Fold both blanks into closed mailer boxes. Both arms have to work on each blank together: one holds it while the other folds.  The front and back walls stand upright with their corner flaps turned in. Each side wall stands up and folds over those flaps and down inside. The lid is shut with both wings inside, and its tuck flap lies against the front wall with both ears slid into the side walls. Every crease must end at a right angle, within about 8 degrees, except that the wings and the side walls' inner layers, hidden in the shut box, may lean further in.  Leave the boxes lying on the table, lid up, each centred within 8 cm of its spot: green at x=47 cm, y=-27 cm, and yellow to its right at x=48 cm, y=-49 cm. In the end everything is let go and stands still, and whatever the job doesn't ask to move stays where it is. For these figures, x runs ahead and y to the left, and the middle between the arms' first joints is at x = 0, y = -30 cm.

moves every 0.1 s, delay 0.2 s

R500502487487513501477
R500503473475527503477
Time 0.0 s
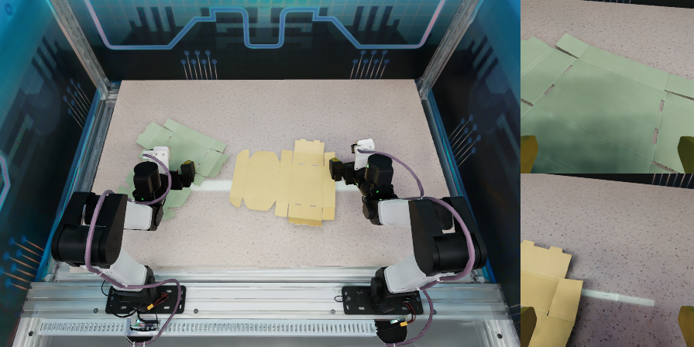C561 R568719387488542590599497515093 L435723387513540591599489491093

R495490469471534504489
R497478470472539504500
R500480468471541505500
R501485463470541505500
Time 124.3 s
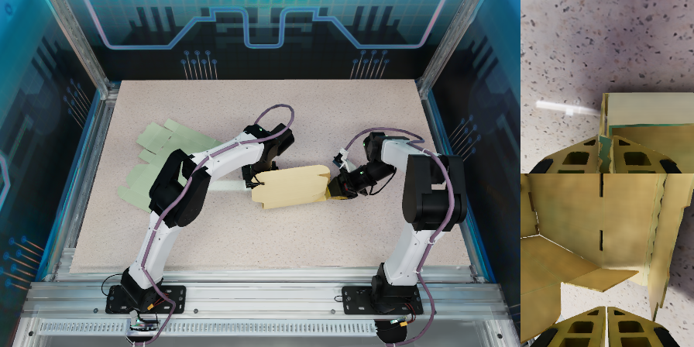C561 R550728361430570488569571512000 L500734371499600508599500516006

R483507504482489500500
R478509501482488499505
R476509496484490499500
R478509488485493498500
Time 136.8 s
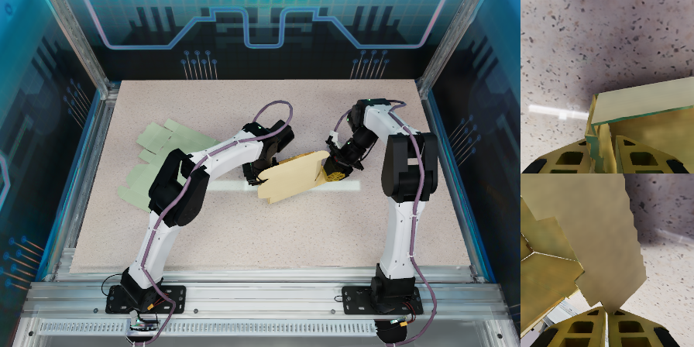C561 R550725370446577466583556496000 L501733373501599511598497517011

R501505518520500514500 L494504498
R501507516520500513500 L494503500
R501508514519500513500 L495503503500497501500
R502509499512499511500 L492501516505490501505
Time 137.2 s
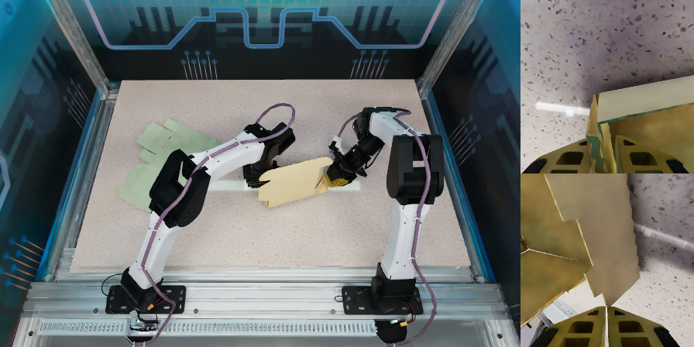C561 R552728371440575474578563503000 L502734367500600503600499507007

R502511490507499509500 L489499528509485500500
R501511486505499508500 L488499529509485501500
R500509484505499508500 L492499525509487501500
R499506483505499507500 L498499519508490501500
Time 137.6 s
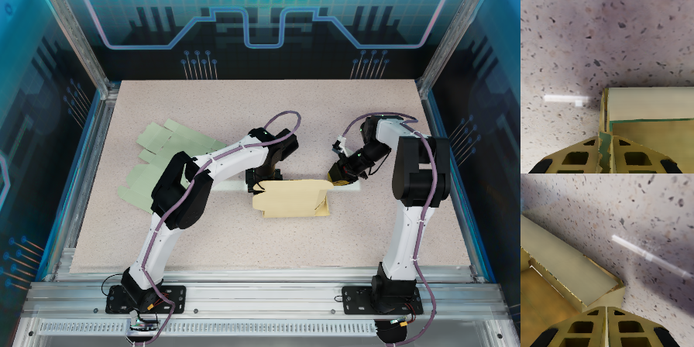C561 R553732370434573480573568510000 L501734366500600500600499506006

R498504481504499507500 L502499512506492500500
R499502480503500505500 L502499507504495500500
R501500479502500504500 L502499505503497500500
R501499484501501503500 L502499502
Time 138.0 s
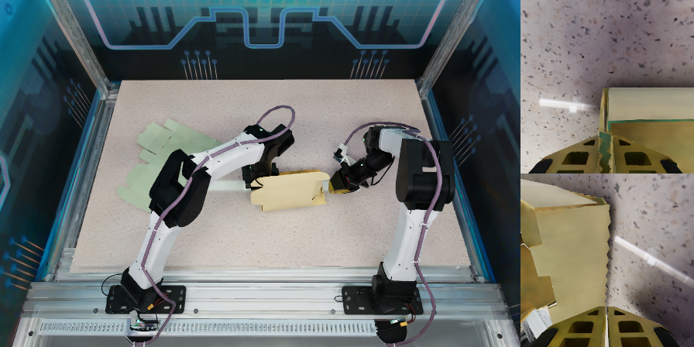C561 R554733365432571481570571513000 L500734370499600506599500513006

R500499490500501503500 L502499501
R498500493499501503500 L502499501
R498500493499501503500 L501499502
R501493492500502503500 L501499502
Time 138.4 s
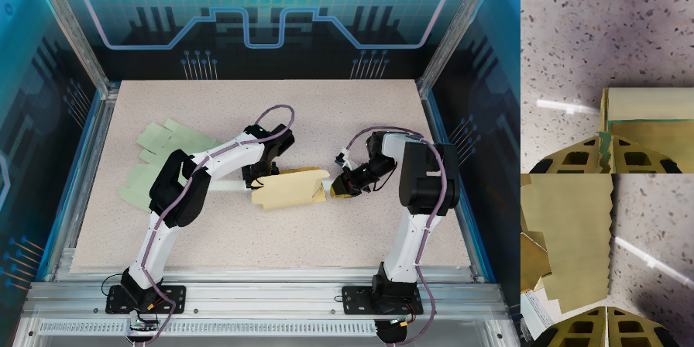C561 R555733362431570482569571514000 L500734370499600507599500515006

R505485492501504502500
R508478494502505502500
R509474495503505501500
R505484492499504501500
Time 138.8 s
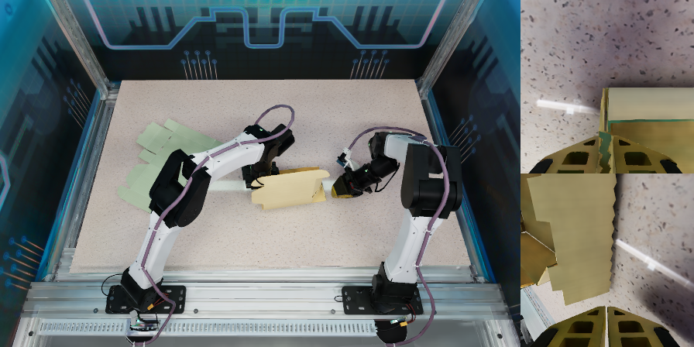C561 R556730362430571487569571516000 L500734370499600507599500516006

R502493489496503501500
R497496506495504498500
R494494525496506494500
R491489543500507491500 L501500498
